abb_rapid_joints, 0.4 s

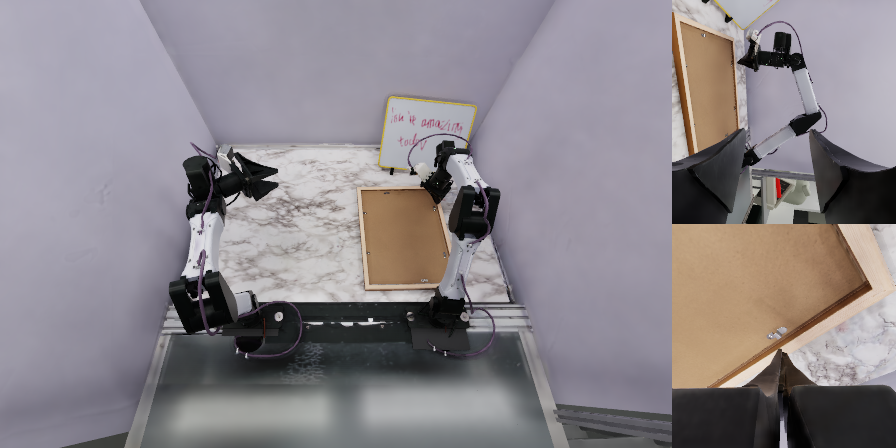R joints -5 127 108 -65 -3 -55, 432 -361 58, 11 5 -99, 76 -65 5, 0. L joints 14 71 58 -1 66 -73, 328 214 326, 61 -78 -12, 2 -13 99, 59. Camera -187 38 959, 49 -1 -87, 0 -100 1
T_ROB_R: MoveAbsJ [-4.6,127.0,108.1,-65.0,-3.2,-55.1], vmax, fine, tool0;
T_ROB_R: g_MoveTo 0.0;
T_ROB_L: MoveAbsJ [13.8,71.4,57.9,-0.7,65.6,-73.2], vmax, fine, tool0;
T_ROB_L: g_MoveTo 59.4;

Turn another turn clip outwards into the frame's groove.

T_ROB_R: MoveAbsJ [-4.0,125.2,106.9,-69.4,-3.9,-77.5], vmax, fine, tool0;
T_ROB_L: g_MoveTo 60.1;
